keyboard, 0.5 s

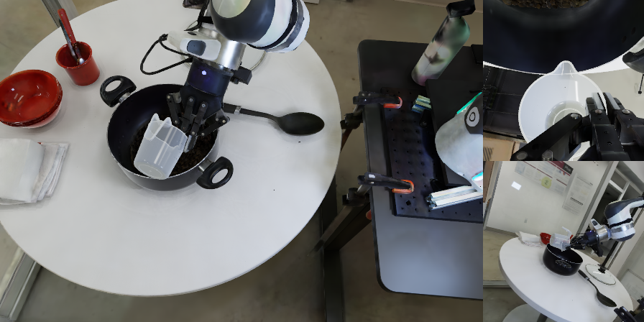R -107 606 342, -37 66 -65, 91 10 -41, 7. Camera 775, 0 89 45, 100 0 0

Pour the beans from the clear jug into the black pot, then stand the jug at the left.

> d8 r3 s35 i20 q3 l3 x7
